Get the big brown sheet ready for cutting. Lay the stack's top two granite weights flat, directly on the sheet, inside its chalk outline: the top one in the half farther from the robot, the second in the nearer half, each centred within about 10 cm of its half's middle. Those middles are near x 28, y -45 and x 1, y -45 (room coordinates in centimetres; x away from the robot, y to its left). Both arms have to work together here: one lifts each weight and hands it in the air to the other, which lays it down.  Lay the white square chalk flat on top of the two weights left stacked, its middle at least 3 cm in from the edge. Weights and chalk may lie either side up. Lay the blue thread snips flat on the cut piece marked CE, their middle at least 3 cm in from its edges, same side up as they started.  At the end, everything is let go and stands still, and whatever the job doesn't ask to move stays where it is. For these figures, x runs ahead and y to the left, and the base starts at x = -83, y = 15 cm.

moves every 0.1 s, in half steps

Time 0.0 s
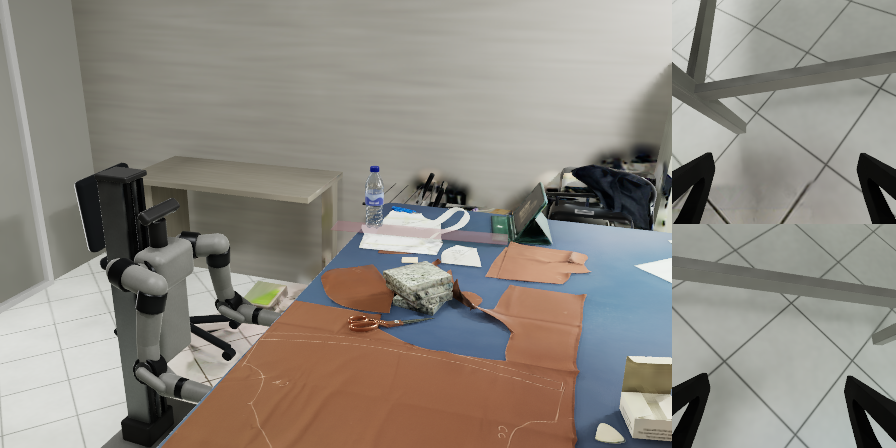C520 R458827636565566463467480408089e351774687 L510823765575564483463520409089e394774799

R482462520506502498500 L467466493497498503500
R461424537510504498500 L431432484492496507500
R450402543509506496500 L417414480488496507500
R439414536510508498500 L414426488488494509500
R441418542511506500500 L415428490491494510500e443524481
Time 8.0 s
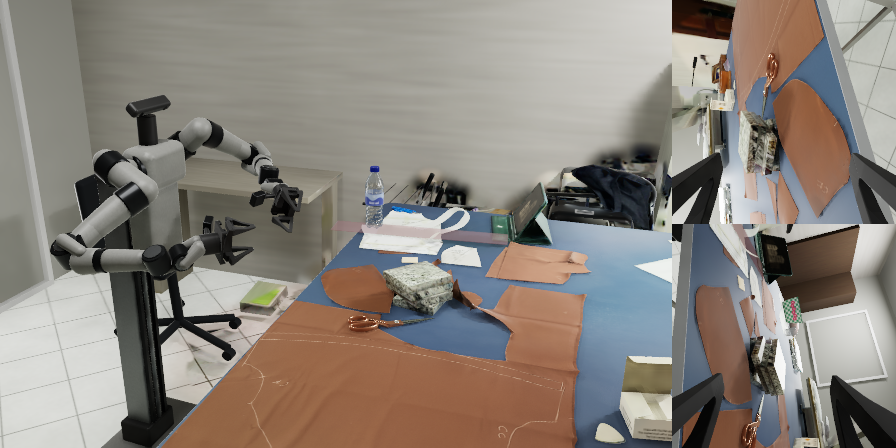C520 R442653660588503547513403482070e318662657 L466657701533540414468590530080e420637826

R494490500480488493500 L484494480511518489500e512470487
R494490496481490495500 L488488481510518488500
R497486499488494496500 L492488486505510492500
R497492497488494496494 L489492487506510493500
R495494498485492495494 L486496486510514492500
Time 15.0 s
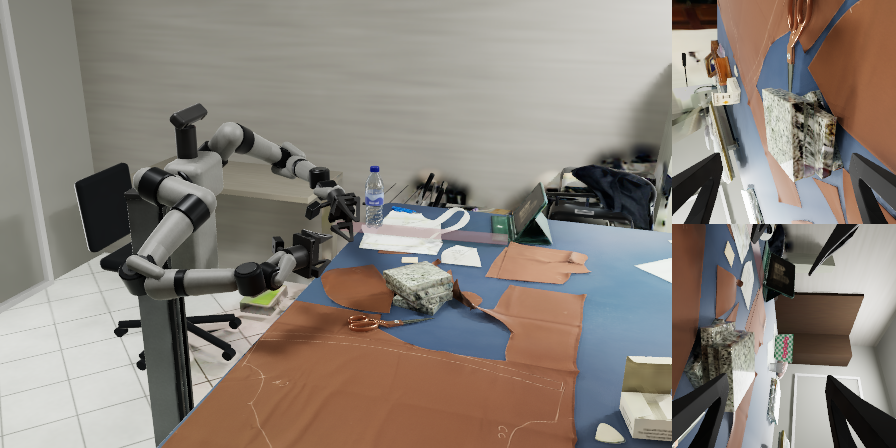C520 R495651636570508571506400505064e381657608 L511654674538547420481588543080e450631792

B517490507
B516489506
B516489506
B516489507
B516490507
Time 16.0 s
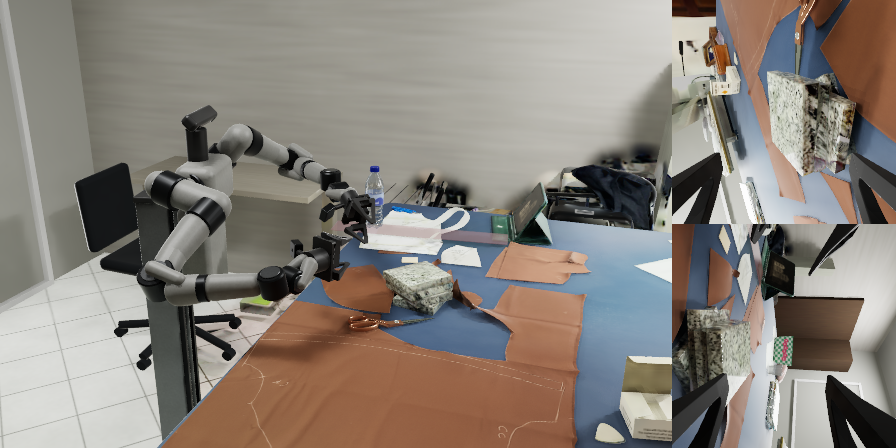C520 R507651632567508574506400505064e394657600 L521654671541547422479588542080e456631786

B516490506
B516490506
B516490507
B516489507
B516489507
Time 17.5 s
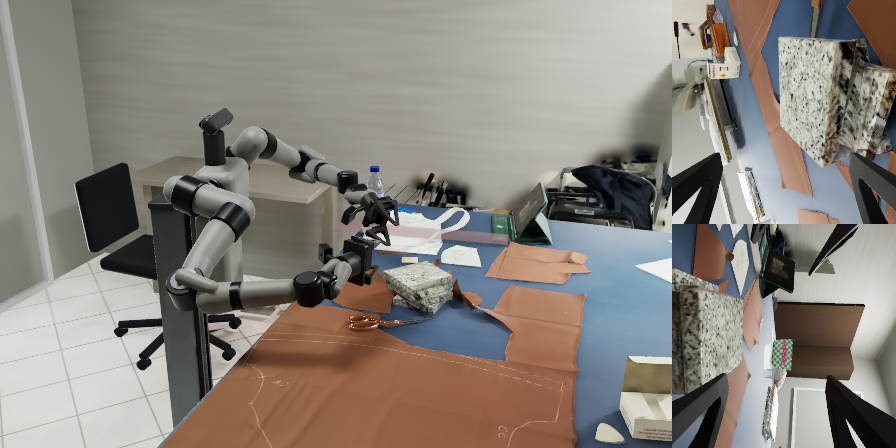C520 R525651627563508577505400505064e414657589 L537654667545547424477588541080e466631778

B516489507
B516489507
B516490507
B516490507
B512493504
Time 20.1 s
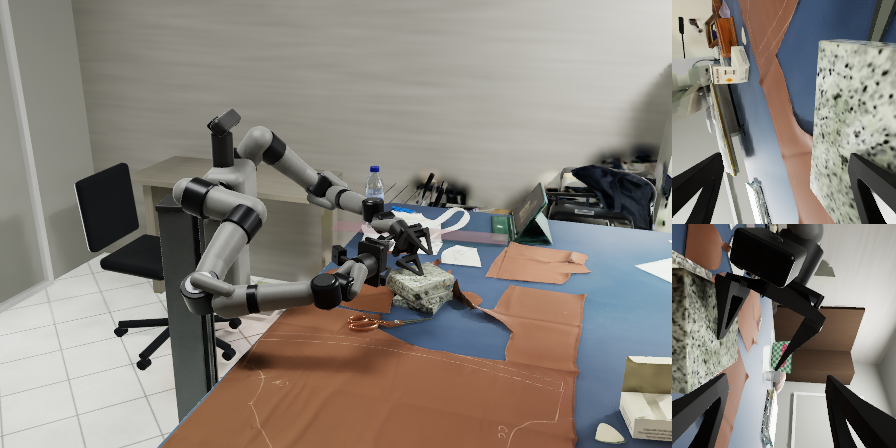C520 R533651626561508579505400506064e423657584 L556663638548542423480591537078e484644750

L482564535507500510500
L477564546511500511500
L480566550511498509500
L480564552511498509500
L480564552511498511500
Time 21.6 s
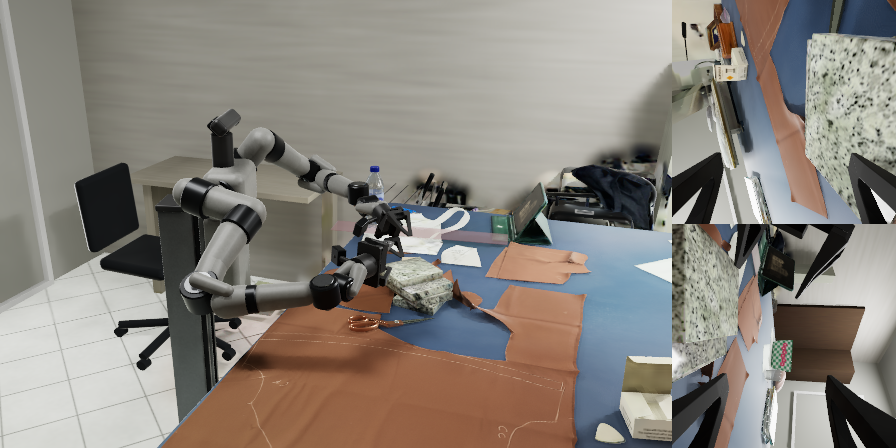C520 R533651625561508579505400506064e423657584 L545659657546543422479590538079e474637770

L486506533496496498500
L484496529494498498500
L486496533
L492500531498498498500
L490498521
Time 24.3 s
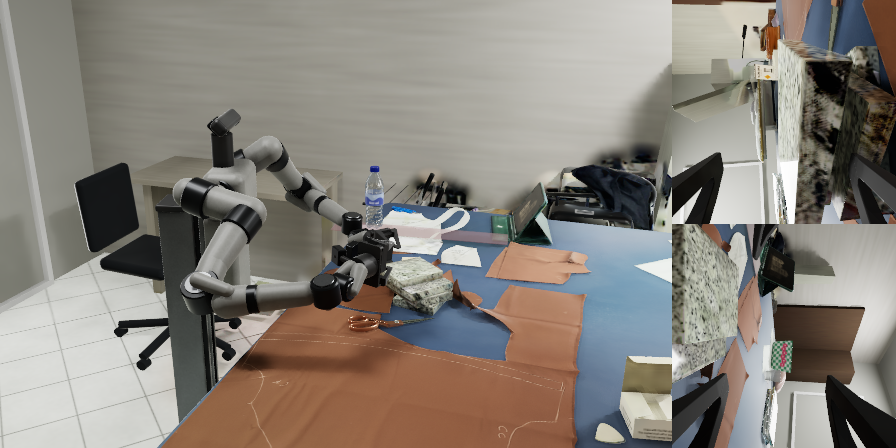C520 R533651626561508579505400506064e423657584 L541671662548513413493599511079e466652772

L529500458
L518496473502500500460
L509498491502498500460
L508500501502498500460
L508496499500498498460
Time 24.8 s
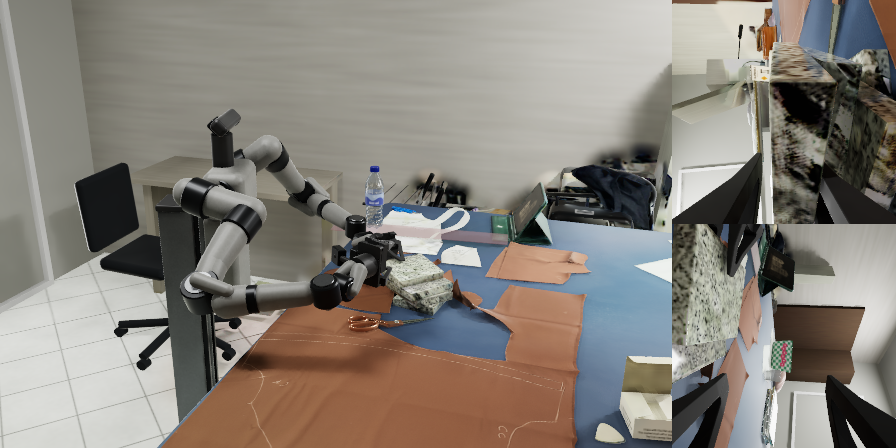C520 R533651625561508579505400506064e423657584 L543673658548515414492599512025e468654768

L506492500500498498471
L504490498500500498479
L504490498500500498479
L504492498500500498479
L502464500
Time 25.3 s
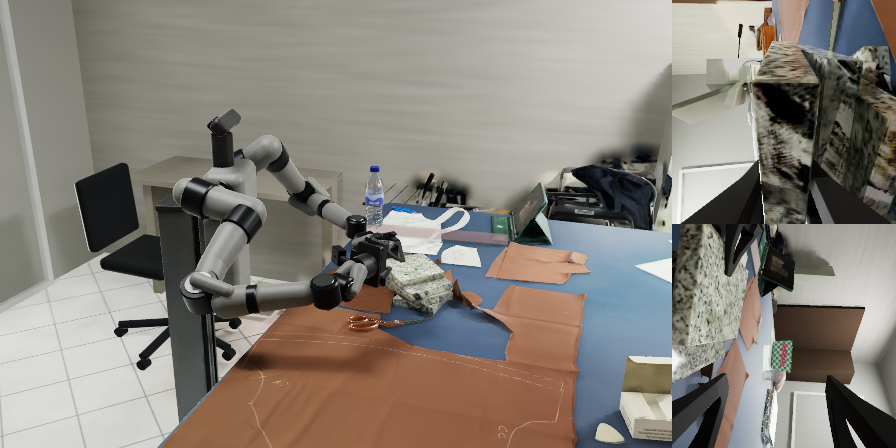C520 R533651625561508579505400506064e423657584 L543672658548515414492599513021e468653768

L500434504
L498410506
L500394506495500492490
L500424502495500492490
L498462500498502494490
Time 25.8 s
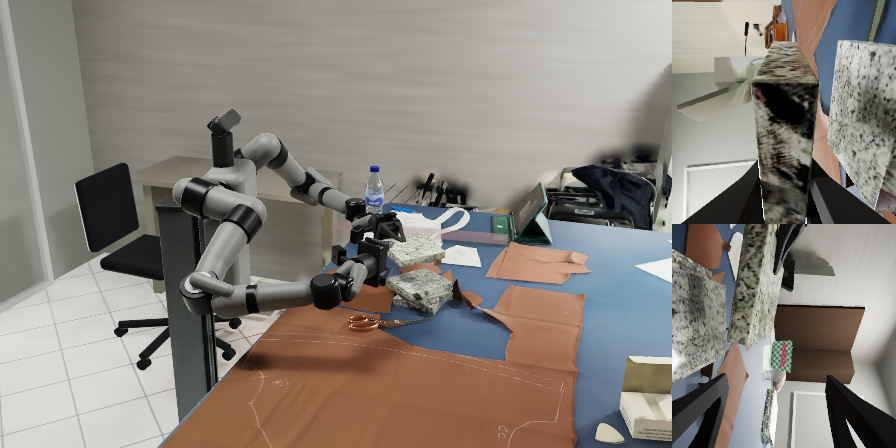C520 R533651625561508579505400506064e423657584 L543658659549515414492599513021e469647771

L498488500
L498488500e498506500
L498486498e498508500
L498482496
L493480492
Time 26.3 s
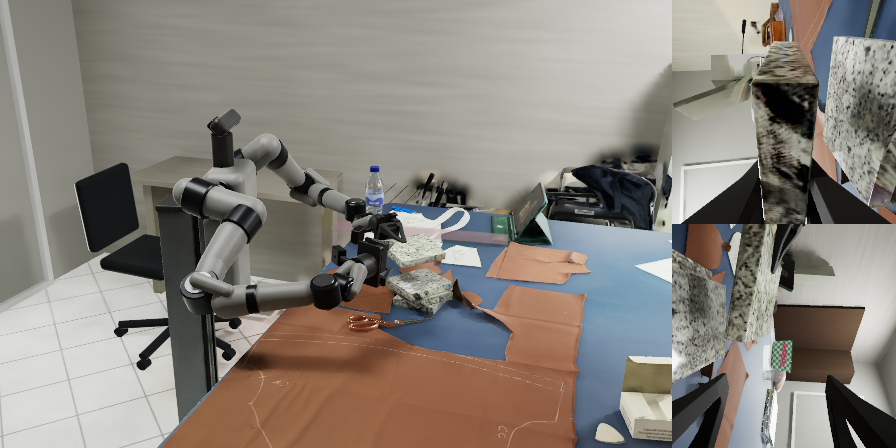C520 R533651625561508579505400506064e423657584 L544659660549516414491599513021e468648771

L496482494
L500486498
L500490498
L500496498
hold
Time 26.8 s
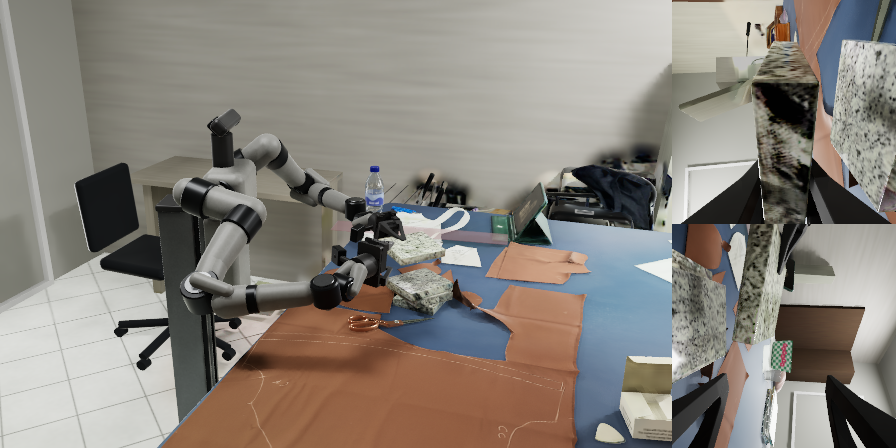C520 R533651625561508579505400506064e423657584 L543657659549514414492599512021e469648771

hold
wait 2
R488496523502490500500 L483492509496514500490
R473494548504478498500 L463486519494530498490
R466492559504472498500 L460488531494536500490
R466486557506472496500 L469496538496532500490
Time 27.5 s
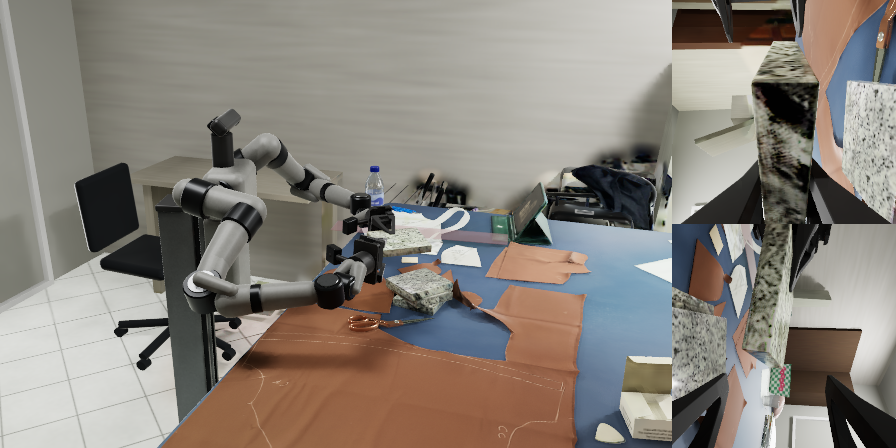C520 R528651633550506587505400504064e425656584 L535653661528509404497600509021e468645774

R466484555506472496500 L467492541496532500490
R466486553506472496500 L461488539494534502490
R469486546506474496500 L467488539494530502490
R475488536504478496500 L477492536496524502490
R480490528504484496500 L480496530496520502490
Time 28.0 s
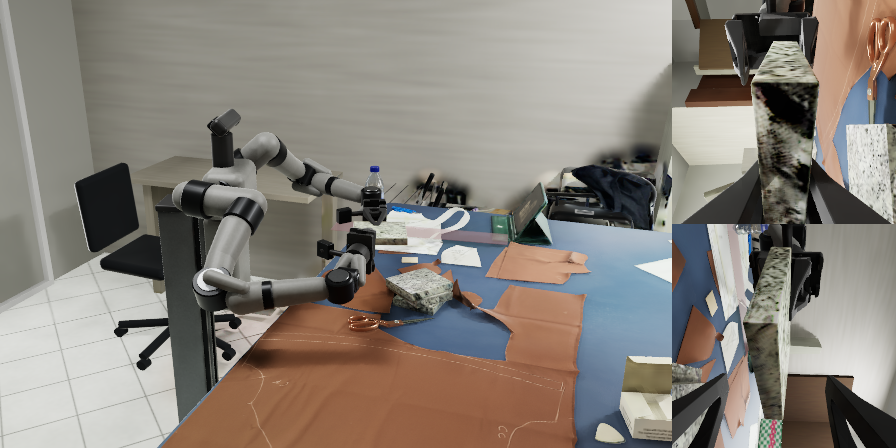C520 R519649645529502596501400502064e430655584 L524650669499505400500600505021e469641775

R491494513502492498500 L493498519496510504490
R491496513502494500500 L497498514496506504490
R489496513502492500500 L493496515498508502490e498514498
R487496515504490500500 L491494517498510502490e498516498
R489494513504492498500 L495500512496506504490
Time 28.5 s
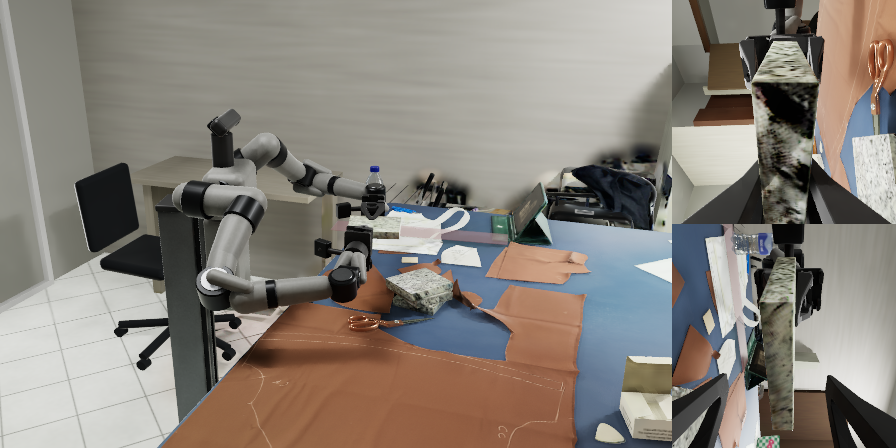C520 R517648648522501597501400501064e431654584 L522647672490503401502600503021e469642774

R493496511502494498500 L491508511498508506490
R493498511502494498500 L493506515498506506490
R493498511502494500500 L497500514498506504490
R495498508502494500500 L499496512496504504490
R496498504 L505500508
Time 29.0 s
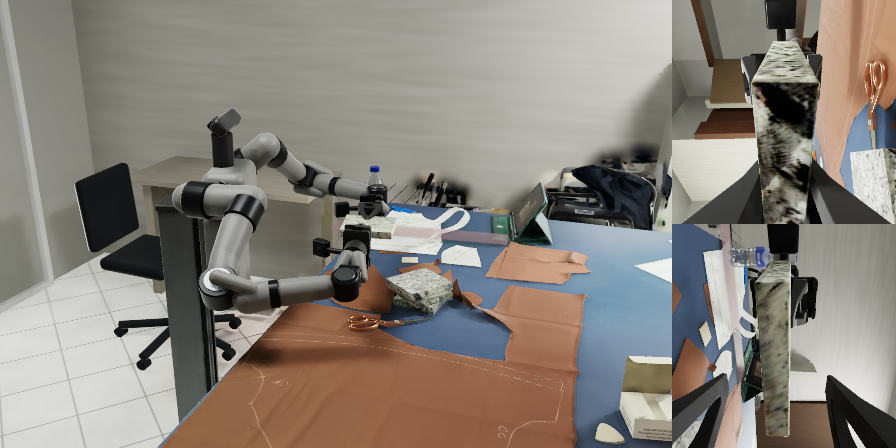C520 R515648651517500598500400500064e433655585 L519648674483502401501600502021e469643774

L504500504
L506502504
L506502504
L506502504
L504502506
L502502504
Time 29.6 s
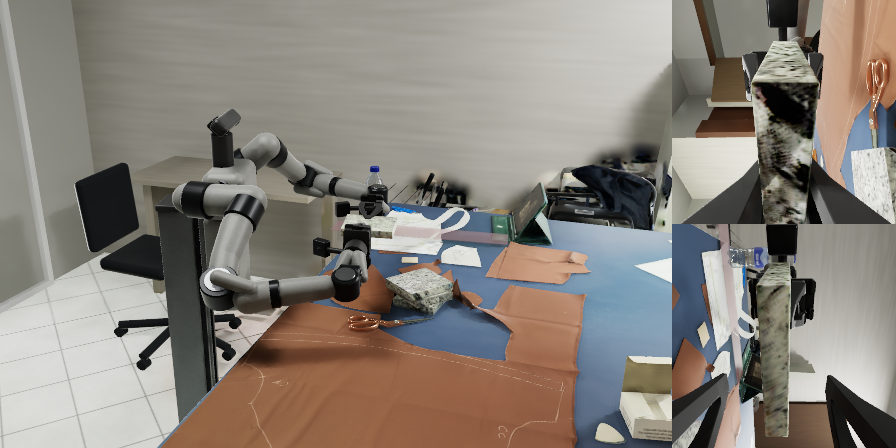C520 R515647651517499599500400499064e433655585 L519647675484501401501600501021e469643774

hold
L502504502
L502504502
hold
hold
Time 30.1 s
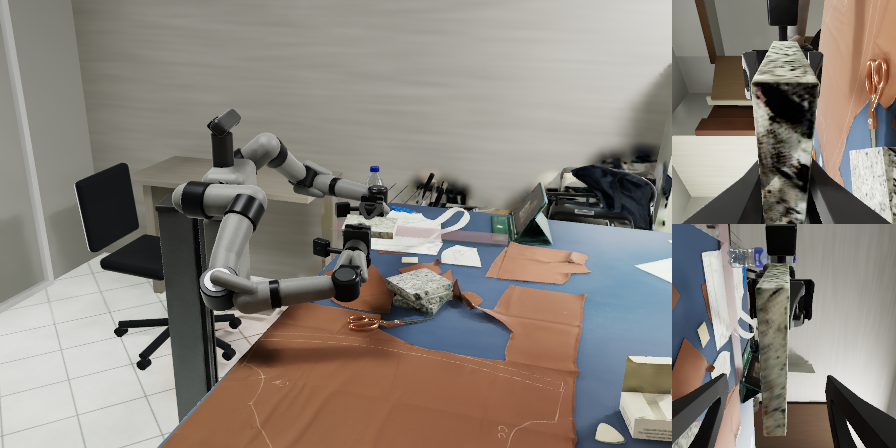C520 R515647651517499599500400499064e433655585 L520648675484501401499600501021e469643774

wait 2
R505504520
R509506533
R509506537
R504500524
R503500520498502500493
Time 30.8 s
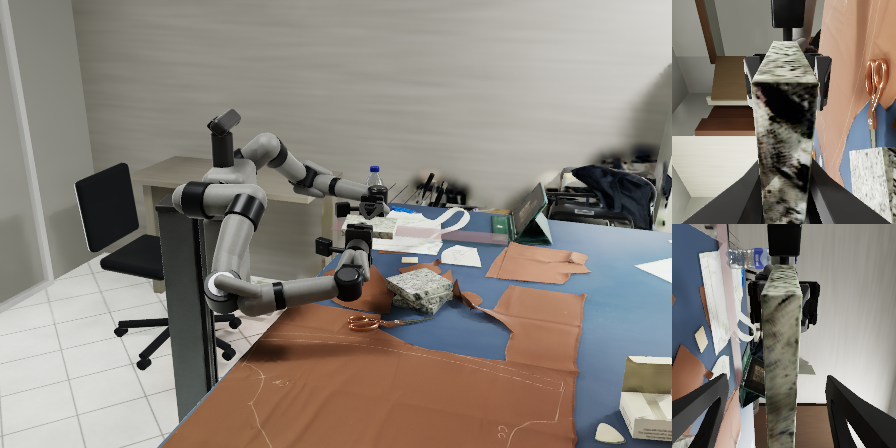C520 R516649656517499598500400499062e435658587 L520648675484501401499600501021e469643774

R505502520498502500493
R502502522
R503504520
R503500518
R503500518
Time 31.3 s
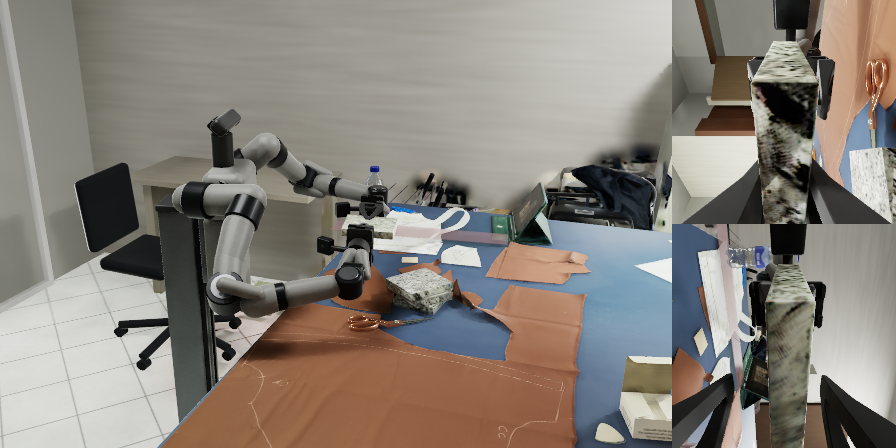C520 R517650660518499598501400499056e435660589 L519648675484501401499600501021e469643774

R503500518
R503500514
R501498508498500500460
R500498504498500500460
R500498502498500500460
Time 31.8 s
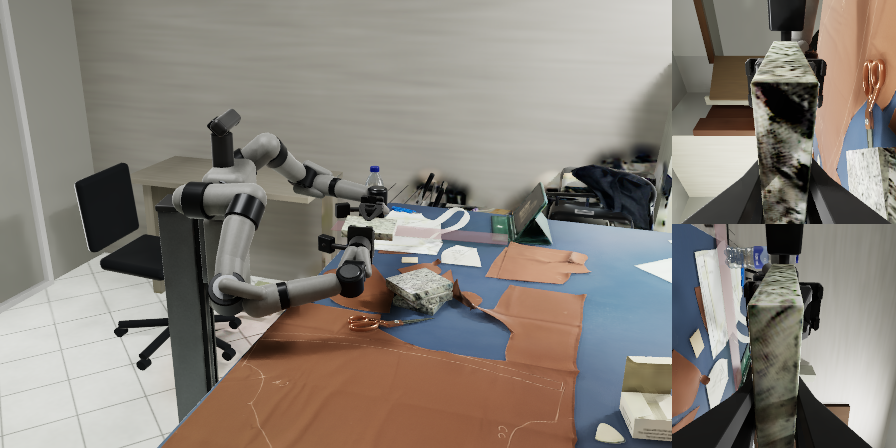C520 R518649662517499598500400499021e436660589 L519649675484501401499600502021e469643774

R500502502498500500479 L500492498
R500502502498500500480 L500492498
R500502500498500500480 L500492498
R500502500498500500480 L500492498
L500492498
L500494498
L500494498
L500494498
L500494498
L500496498
L500496500
L500496500
L500496498500500500535
L500496500500500500535
L498500500500500500530
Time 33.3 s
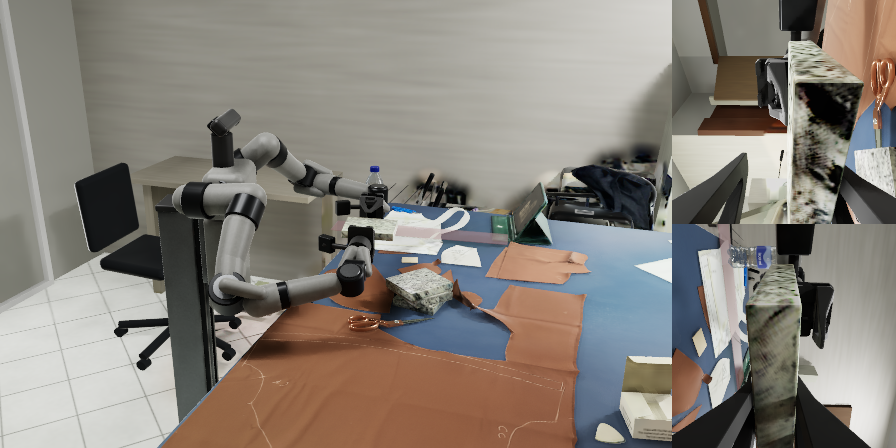C520 R518650662517500598500400500021e436660589 L520646675484500401500600500052e469643774

L498512500504500500509
R498494500 L498518500
R498494500 L498518500
R498494500 L498516500
R500494500 L500512500
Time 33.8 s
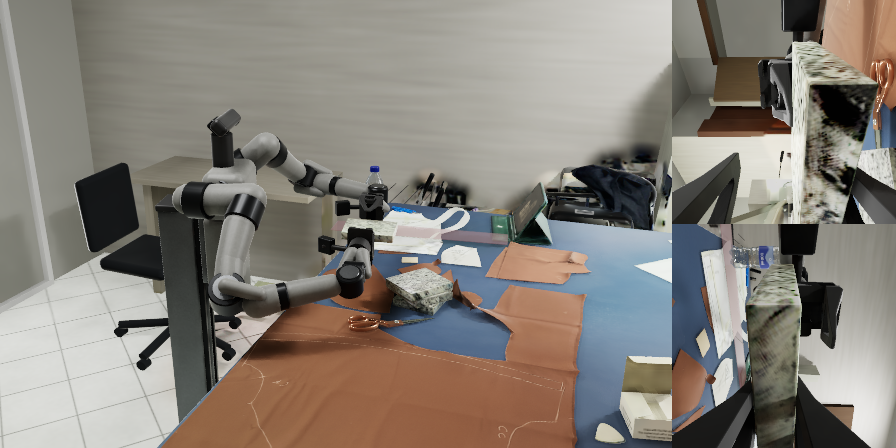C520 R518651662517501598501400500021e436661589 L519646675484500401500600500057e469643774

R500492500 L500510502
R500492500 L500510502
R498494470502502500490 L506508528
R496494440 L512506553
R498492424502506500490 L519504571
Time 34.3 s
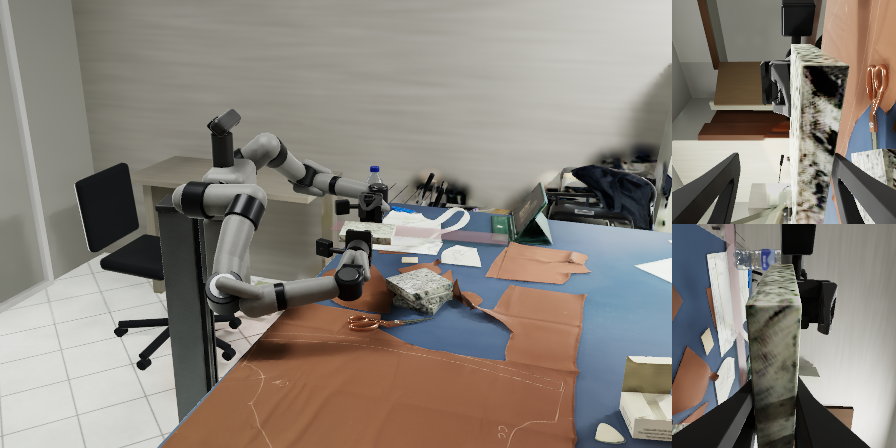C520 R516652656518503598501400503021e435659588 L519646680482500402500600500057e468642775

R527496428500520506490 L531510546508484501500
R544488441507528508490 L529524512516478505500
R535476463508520503490 L518524501514486505500e487496511
R537476461506522504490 L519520491516484503504e491498509
R545478453506528504490 L530522476518474503500
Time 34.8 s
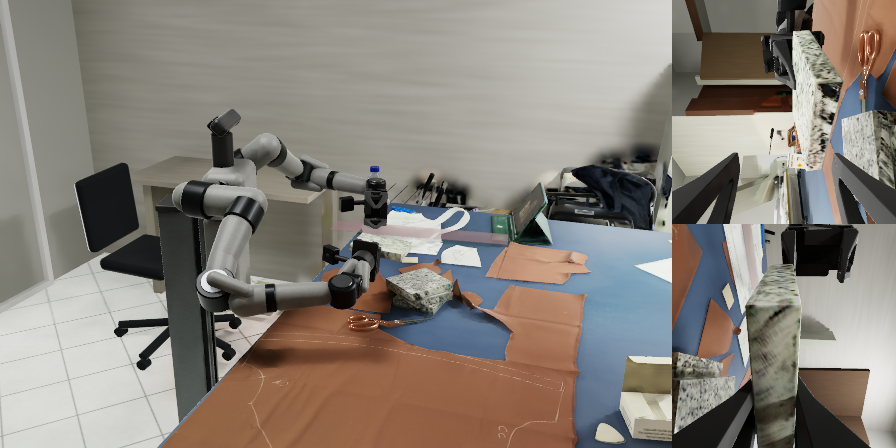C520 R525655644536508593509400505021e431656585 L526647680497507400498600507059e466639778

R541478459506526502490 L516528479516482505500
R535482459504522502490 L521526486518482505500
R541482453504526504490 L531526482522474504500
R539478455504526502490 L519520485516480503500
R535480455502524502490 L519522489516482503507
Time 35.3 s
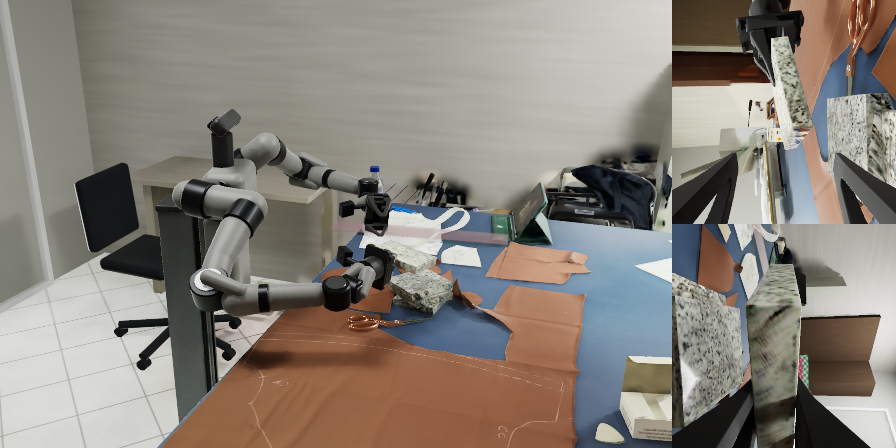C520 R536657633556511582515401503021e428655584 L530650673513519403493598518061e465637779

R535486451502526504490 L529530486520476505507
R535482453502524504490 L519522487518480503500
R533480451502524502490 L519518489516480503500
R532482445500526502490 L525524486520478503500
R532482447500524502490 L521524490518482503500
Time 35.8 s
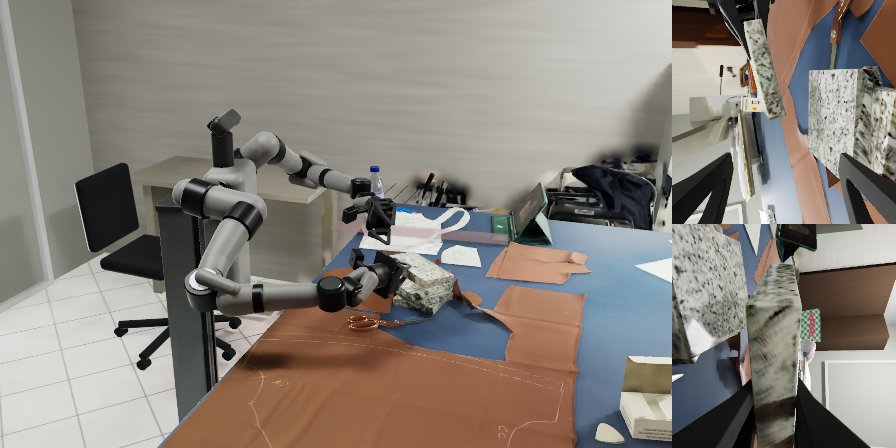C520 R544659620573517566523403501021e425655583 L535654668529531410485595528066e466636779

R528482448500522502490 L519518489516482503507
R530482442500526502490 L523520486518476503507
R530480440500526500490 L517518487516482503500
R524480444500524500490 L517516489516482503500
R523482438500526502490 L523520490518476503500
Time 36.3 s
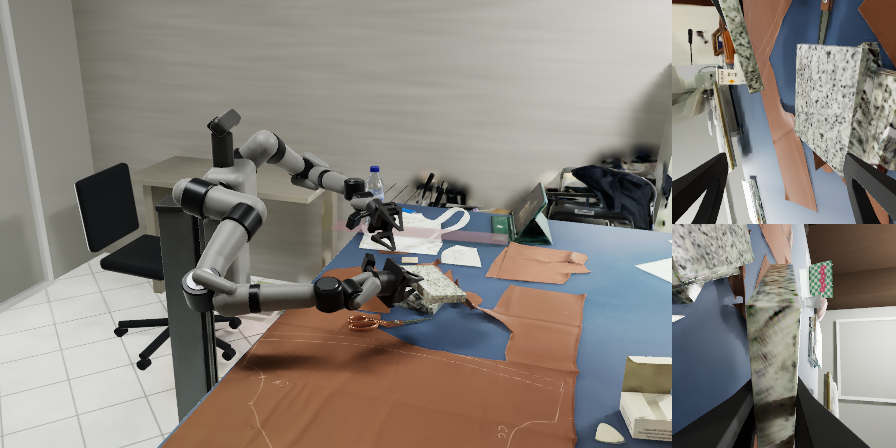C520 R550662606584524549529404497021e424654583 L540657664544543421477590536072e468637776

R524480440500526502490 L515516489516482503500
R522478440498524500490 L508508495508492501500
R521480434498526502490 L506506506504496498500
R519478436498524500490 L507508510
R517476433496524500490 L505510510
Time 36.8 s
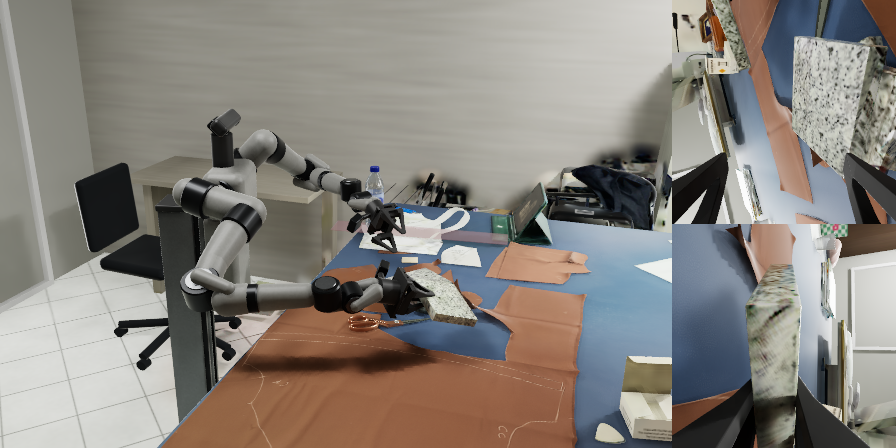C520 R555665592591530530534406491021e423654583 L541657662547546425475589539072e470637774

R517478429496528500490 L505510510
R515474433494526500490 L505510510
R513472431494526500490 L505508508e500486502
R513472427494526500490 L504506506e502484502
R511468433494524498490 L507502508
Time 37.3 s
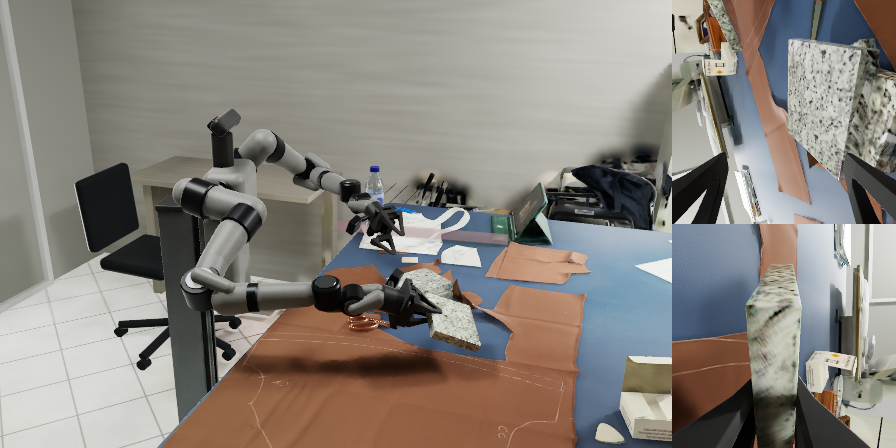C520 R557668575592537508538409484021e424654583 L541659662547547425476588540072e470636774

R509470431492524501490 L506498506
R507474429492526503490 L504500504
R505472433492524501490
R503468430492526499490
R503468428492528501490
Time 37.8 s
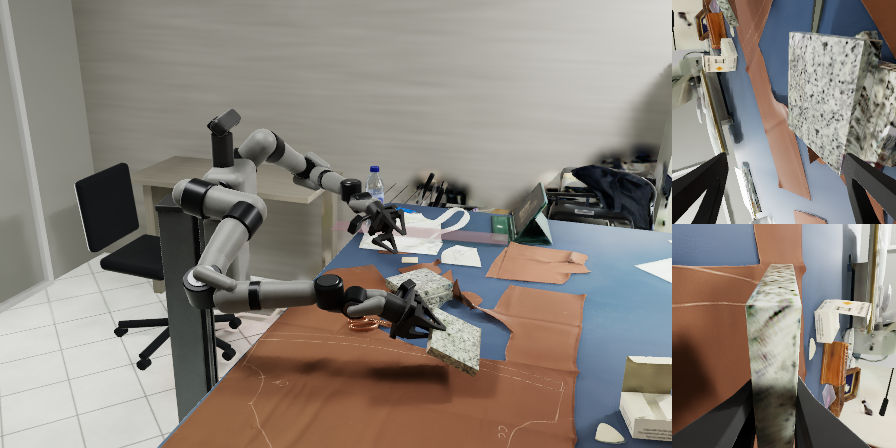C520 R557670560589544487540411478021e425652582 L542659662548546426476589540072e470636774

R501468434492524501490
R499464430492524501490
R497464428490528501490
R497462436490524501490
R493460432490526501490
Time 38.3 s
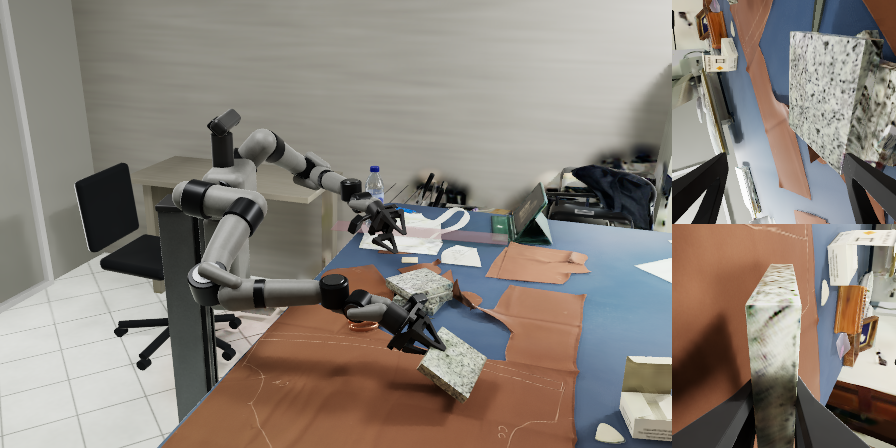C520 R554673545580550467541414471021e428650582 L542658662548546426476589539072e470635774

R490458427490528501490 Le502486500
R491456432490524499490 Le502486500
R489456431490526499490
R485460429490530501490
R490460443492524501490
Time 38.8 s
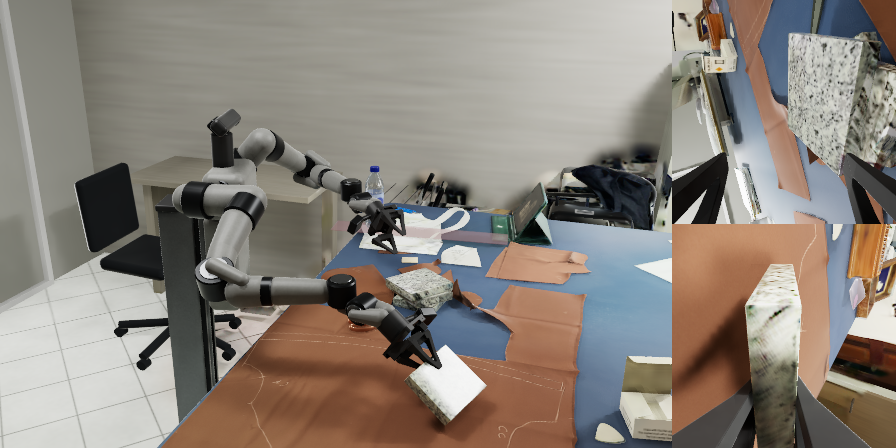C520 R549675531567554449541416464021e433648582 L541659662548547425476588540072e470634774

R496470450492518499490
R501484454492516497490
R505510460494512494490
R512526467491506493490
R515506483491500493490
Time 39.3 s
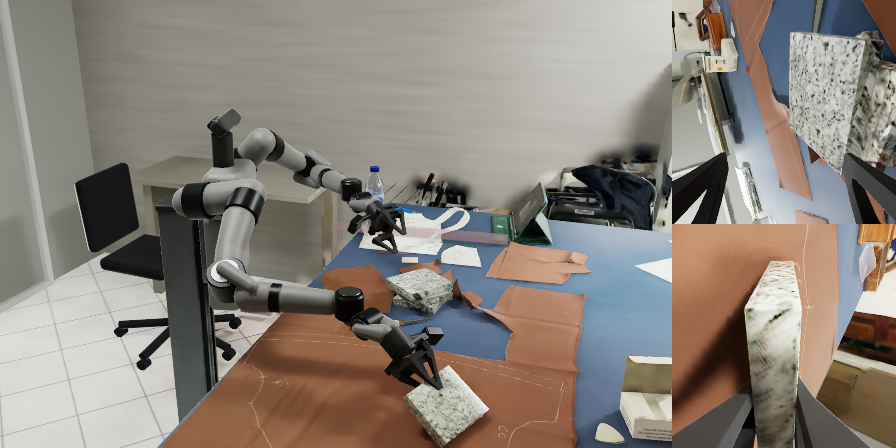C520 R549681523562552441537415463021e438650584 L542658662548546425476589540072e470634774

R506504496
R500510498
R500516496
R500518496
R498516496500500502514
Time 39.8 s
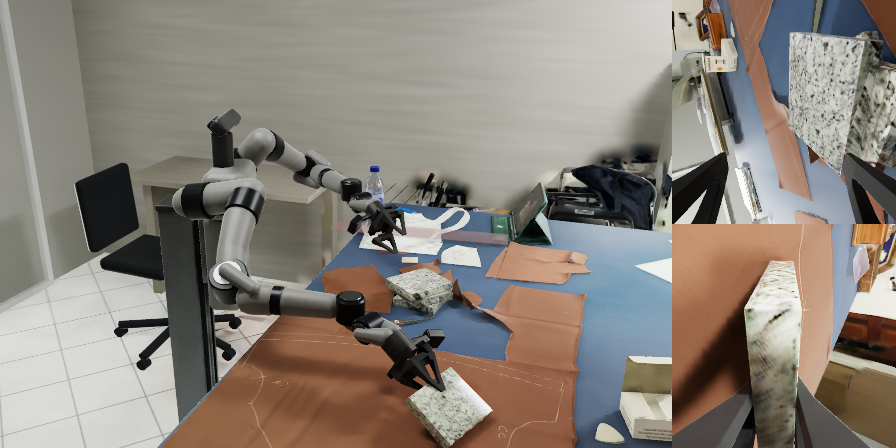C520 R550681522563549440535413465021e439651585 L542659662548546425476589540072e470634774

R496514498 Le502488500
R496514498502502502524 Le502486500
R498504496502502502513
R500496494500502500529
R499490492498500500523
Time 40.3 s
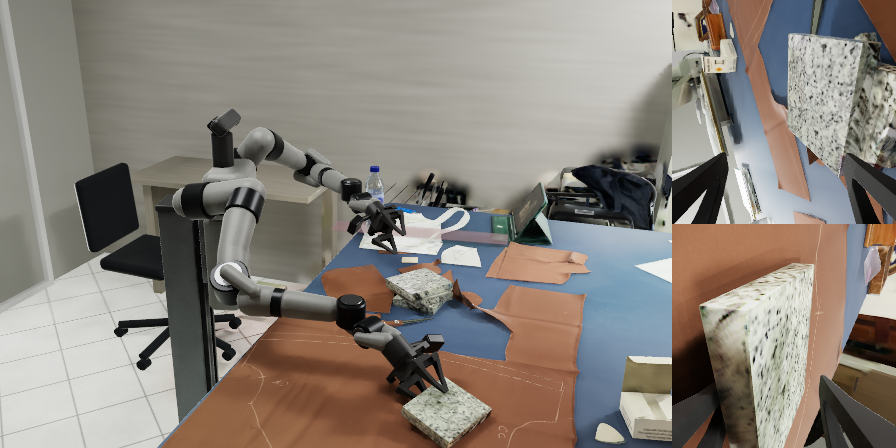C520 R550685523562552441537414464061e439652586 L541659662548547425475588540072e471632774

R500492494498500500535
R498496494500500500524
R490496503500500500513
R481504515
R477504520
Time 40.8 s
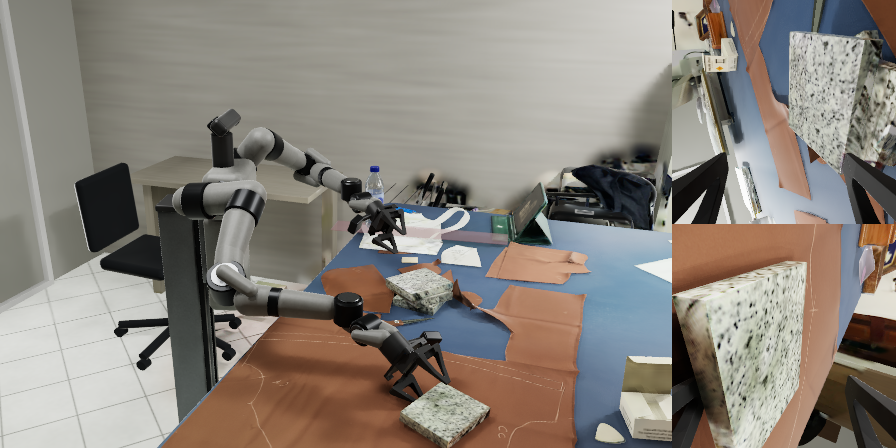C520 R549683524563550441536414465090e437652585 L542658663548546426476589539072e471632774

R477506520
R475506520
R476506522
R481494517
R485486513
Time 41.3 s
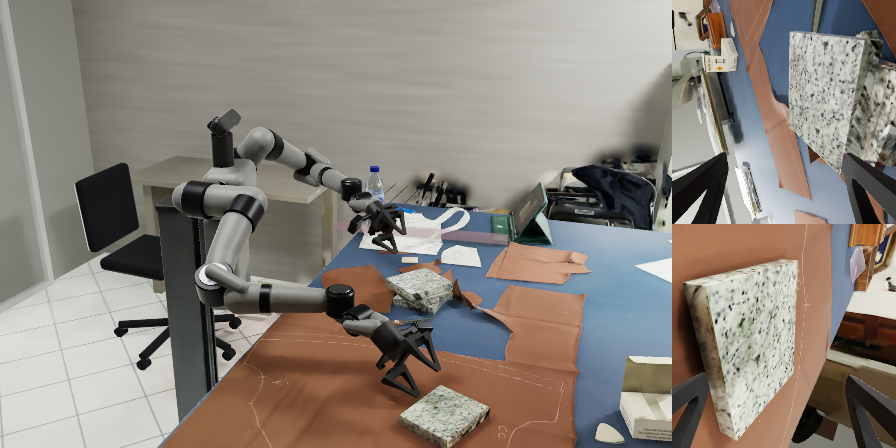C520 R545678528563549440535413466090e431651583 L542659663548546426476589539072e471632774

R488480507
R492494507
R493500509
R493504509504502504500
R492500507
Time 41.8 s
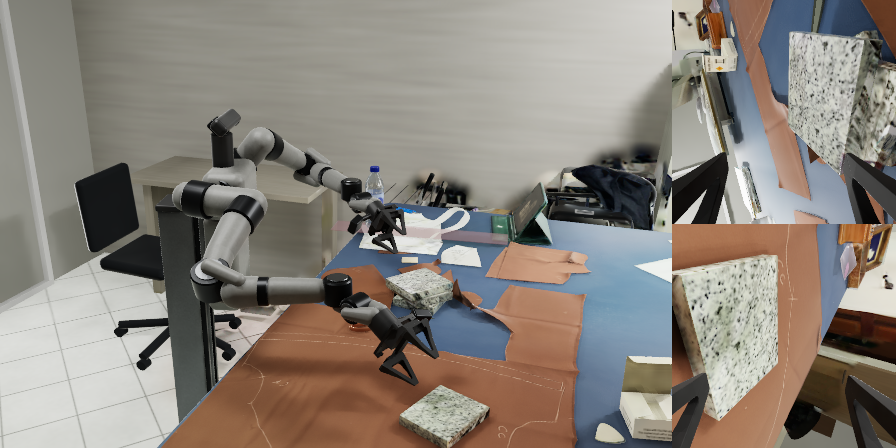C520 R544672528563549439535413466090e429648581 L542659663548546426476589540072e471632774

R494502506
R494500506
R492506507504500504500
R493506509504500504500
R494508506506500504500
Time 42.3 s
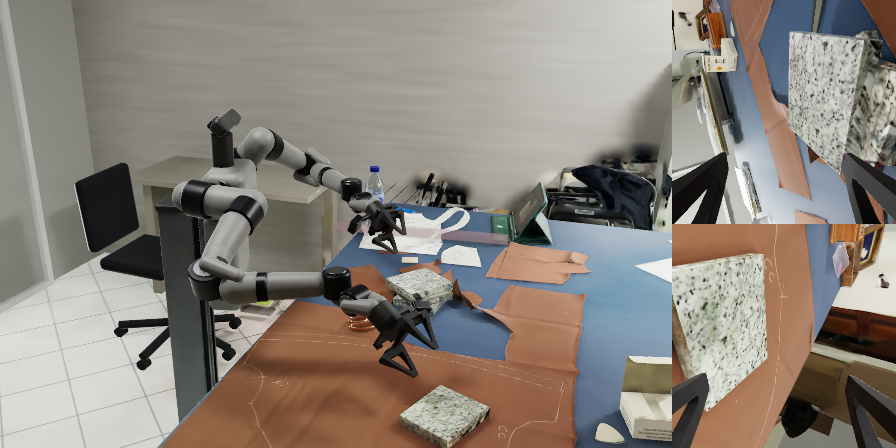C520 R543667529563548439534412467090e429646581 L542659663548546426476589540072e471632774

R494514506506500504500
R494518504 Le502490500
R496522506 Le502490500
R496522506
R496520506
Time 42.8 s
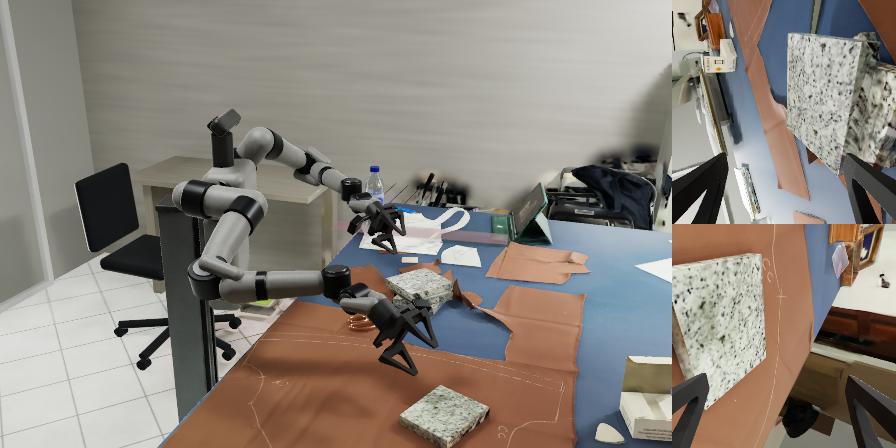C520 R543667529563548439534412466090e428646580 L541659662548547426475588540073e471631774

R494522504
R496516504
R498512504
R500504504
hold
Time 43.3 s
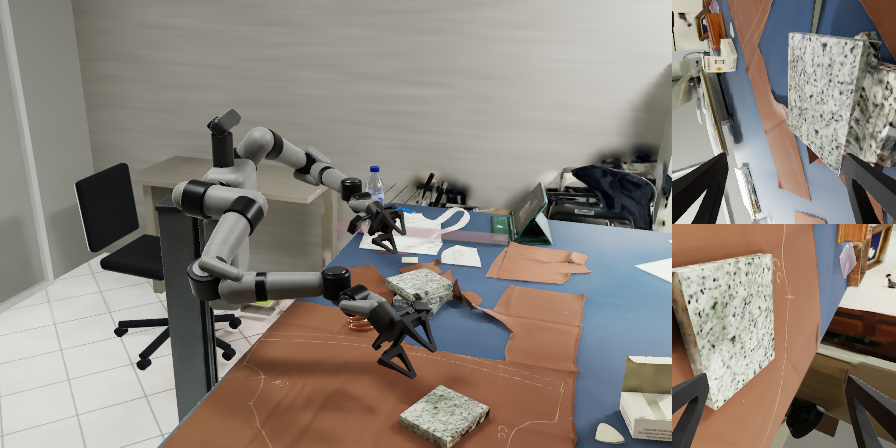C520 R543669529562550440536413465090e428647581 L541659662548547425476589540073e471632773

hold
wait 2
R512496521500486496500 L514508475
R523494544499474492500 L530516452
R521494545497474492500 L524514444
R519492545497476492500 L520512438
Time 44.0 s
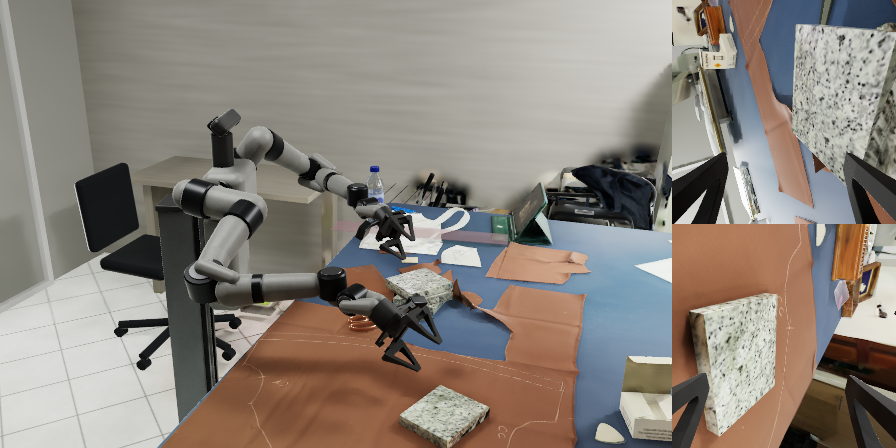C520 R547669537572549451538413469090e426649581 L548661657549546426475589539073e476636767

R522486551499472490500 L527516436
R522484549499474490500 L522514442502502502500
R515486547499476490494 L520510438
R516486555499472490494 L525514434
R516486549499476490500 L522514442
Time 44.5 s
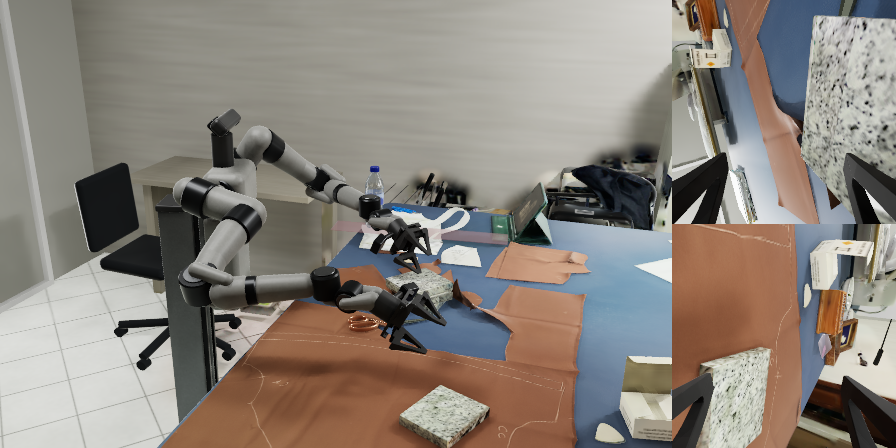C520 R551666551585544469538410478084e423651581 L557666644550548428473588539073e482641755

R512486553499476488500 L501514462500506500500
R513480565499470486500 L495524482
R510484551499476490500 L493522492
R505486548501478490496 L492530495
R505480562501470488496 L489530489
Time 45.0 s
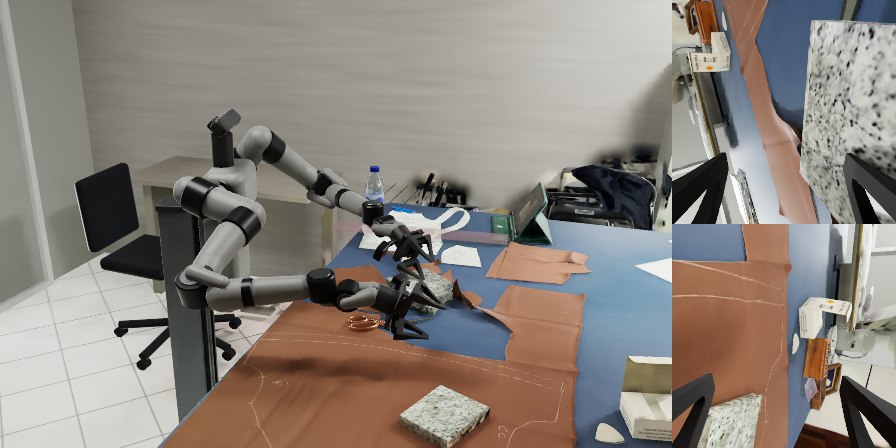C520 R554664565592538490536408486081e421653582 L558669642550546427475589539072e484643751

R504482552499476490500 L489532491
R499484548499478490500 L485542493
R498478562501472486500 L486556497502504506500
R498482552501476488500 L484558497505504508500
R494482551501476490495 L477556512507502510500
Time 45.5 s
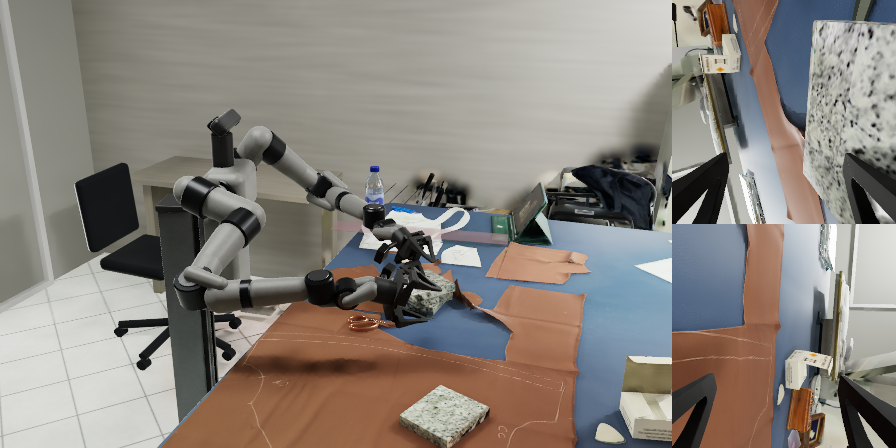C520 R554661580594531512532406494079e420653582 L559669640551542425478591536072e483644750

R492480563501472488495 L468556526507502510500
R493482549501478488500 L468556528507502510500
R490482551501476490500 L470556532509502509500
R485482563501470490500 L471556538509500511500
R488486549501478490500 L472556534509500511500
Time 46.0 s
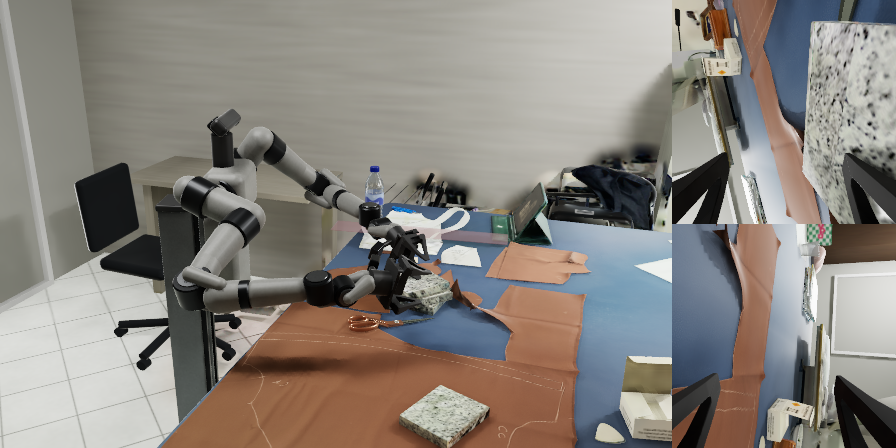C520 R550657593591524533525403499075e419653582 L555669644550541424479591536071e482644755

R486486549501478490500 L472556534509500509500
R481482562501470488500 L471556538509500509500
R484486551499476490500 L473556536509500511500
R481484546499476490494 L475556538509500511500
R474480556499470488494 L471556540509500511505
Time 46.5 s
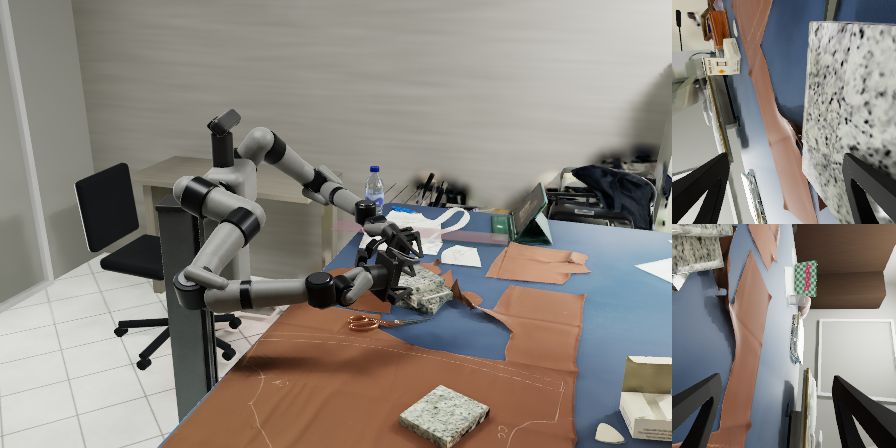C520 R545655608583517554518402502071e420653582 L552669649550541424480591536071e479642760

R479484546499476490500e506500502 L473556536509500511505
R477486540499478492500e506502502 L473556536509500511500
R470484550501472490500 L469558540509500511500
R475490540501478492500 L471558536509500511500
R473486536501478490495 L478534526509500511500
